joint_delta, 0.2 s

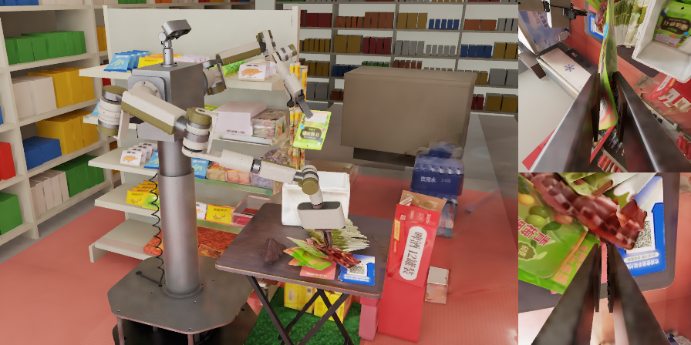R joints -16 79 -30 97 59 -74, 713 -202 106, 21 26 -94, 98 -5 20, 4. L joints 162 -40 111 -81 -59 -92, 528 175 463, 61 -40 -69, -19 77 -61, 10. Camera 990 -1678 909, -32 88 -34, 94 34 0

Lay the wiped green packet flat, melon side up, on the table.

R526466433490520539499 L500500500500500500495
